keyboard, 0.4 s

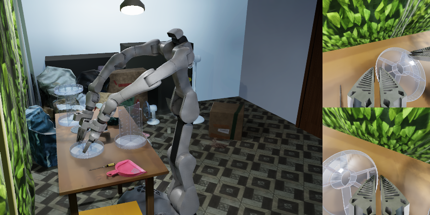R -585 933 1845, -30 91 -29, -69 0 72, 16. L -490 892 1648, -50 86 6, -3 -8 100, 17. Base. Camera 957, 0 34 94, 100 0 0

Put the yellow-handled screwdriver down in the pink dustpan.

L> d36 r18 s23 q5 l5 z14
